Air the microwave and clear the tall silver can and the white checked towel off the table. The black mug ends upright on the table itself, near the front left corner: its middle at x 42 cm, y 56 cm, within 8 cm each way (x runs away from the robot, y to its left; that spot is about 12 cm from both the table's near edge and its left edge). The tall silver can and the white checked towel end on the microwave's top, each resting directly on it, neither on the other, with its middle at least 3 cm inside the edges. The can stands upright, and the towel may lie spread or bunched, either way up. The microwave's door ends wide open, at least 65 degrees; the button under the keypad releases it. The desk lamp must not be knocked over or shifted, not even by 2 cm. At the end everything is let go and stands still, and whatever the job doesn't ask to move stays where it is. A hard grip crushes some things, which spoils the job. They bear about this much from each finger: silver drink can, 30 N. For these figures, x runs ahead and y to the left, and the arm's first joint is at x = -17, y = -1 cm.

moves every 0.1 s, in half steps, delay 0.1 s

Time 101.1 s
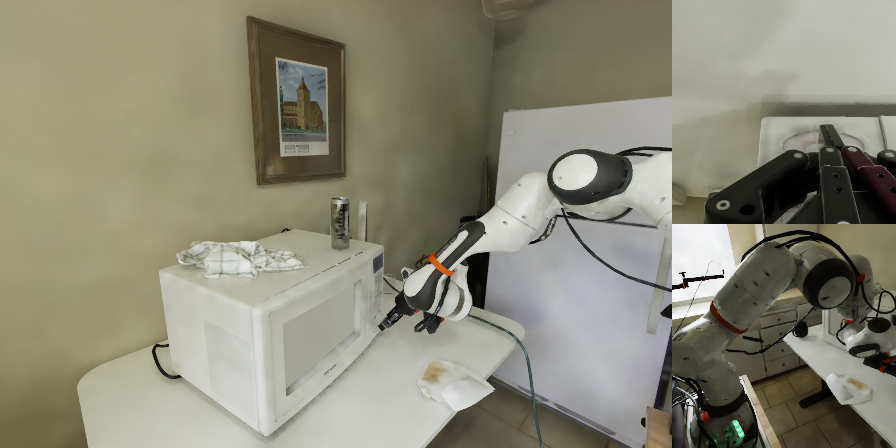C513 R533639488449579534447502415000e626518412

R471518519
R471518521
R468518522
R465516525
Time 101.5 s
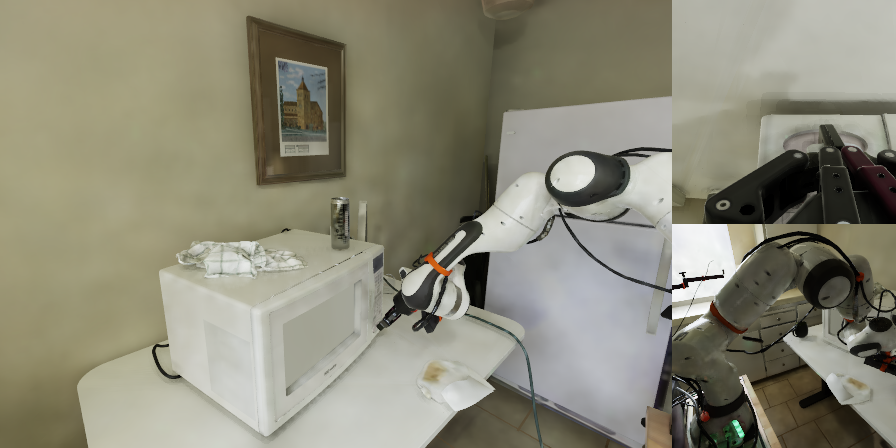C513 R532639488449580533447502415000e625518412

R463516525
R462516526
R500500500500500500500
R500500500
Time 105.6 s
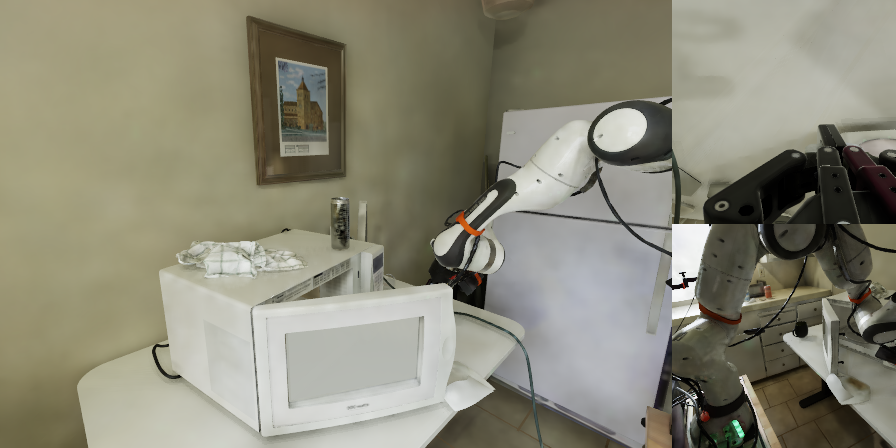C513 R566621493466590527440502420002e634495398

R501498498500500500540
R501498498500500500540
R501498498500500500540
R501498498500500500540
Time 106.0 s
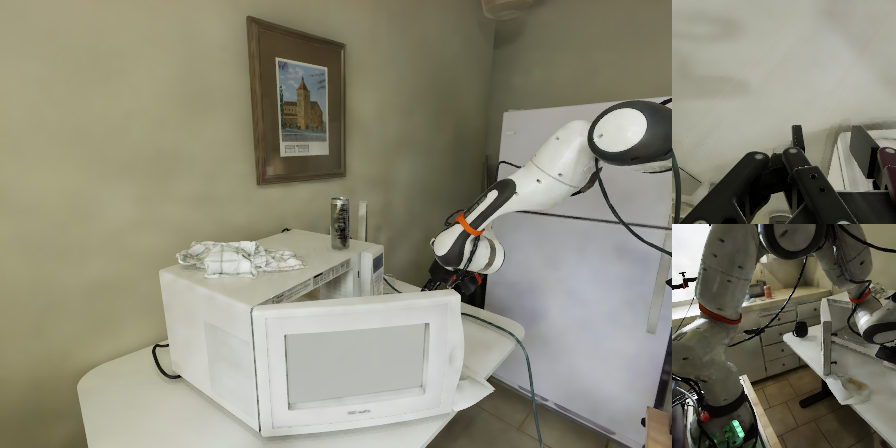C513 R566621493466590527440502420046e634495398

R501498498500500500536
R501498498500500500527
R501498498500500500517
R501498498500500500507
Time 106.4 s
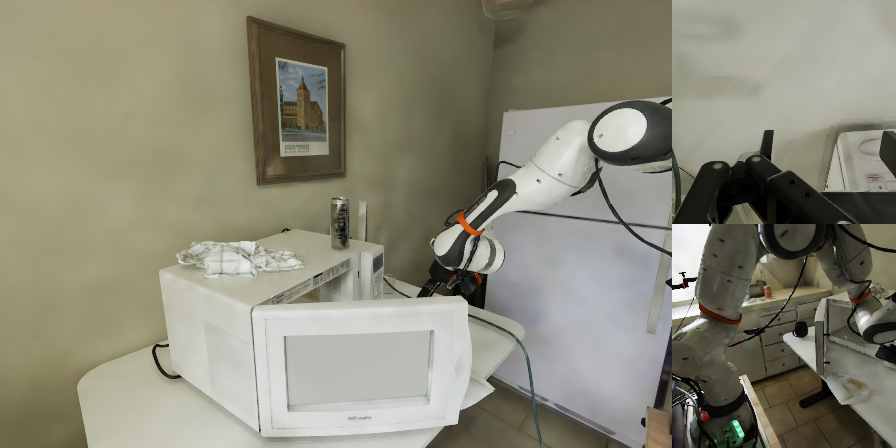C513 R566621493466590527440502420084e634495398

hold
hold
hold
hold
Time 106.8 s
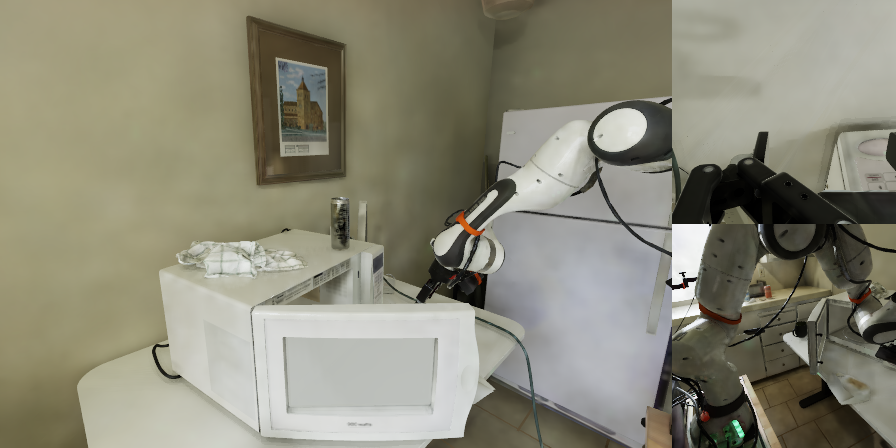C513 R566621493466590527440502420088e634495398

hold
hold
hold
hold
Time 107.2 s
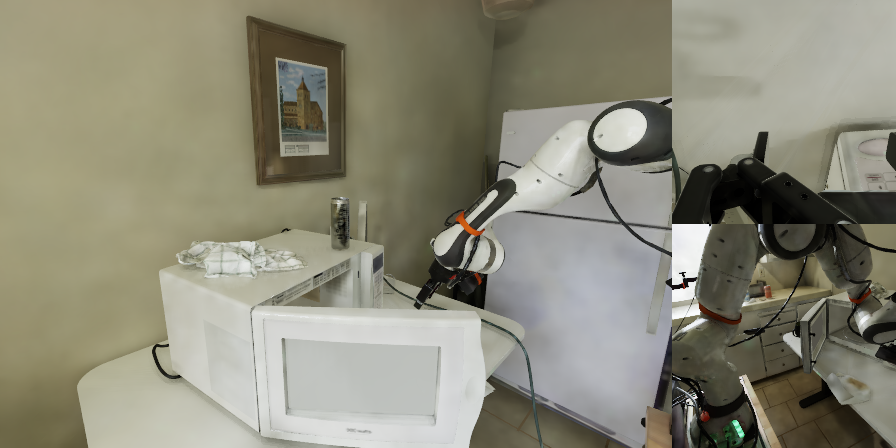C513 R566621493466590527440502420088e634495398

hold
hold
hold
hold
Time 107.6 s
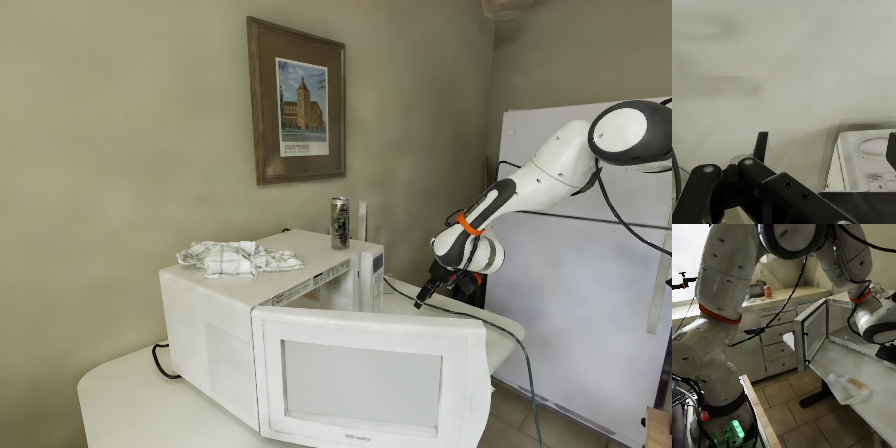C513 R566621493466590527440502420088e634495398

hold
hold
hold
hold
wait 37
done
